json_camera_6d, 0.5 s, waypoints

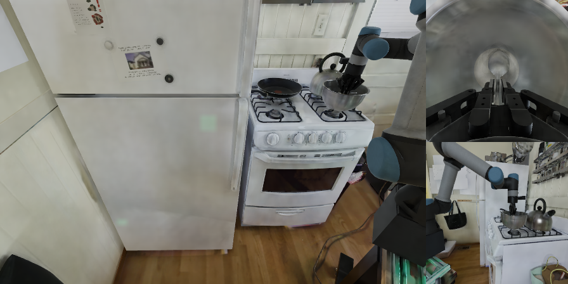R 678 -251 1085, 0 78 62, 100 5 -6, 11. Camera 553, 0 -80 -59
{"arm": {"position": [0.678, -0.251, 1.085], "rotation": [0.073, -0.619, 0.782, 0.997, 0.046, -0.057], "gripper": 0.011}}

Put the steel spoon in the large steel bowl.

{"arm": {"position": [0.677, -0.252, 1.086], "rotation": [0.073, -0.618, 0.783, 0.997, 0.047, -0.056], "gripper": 0.003}}
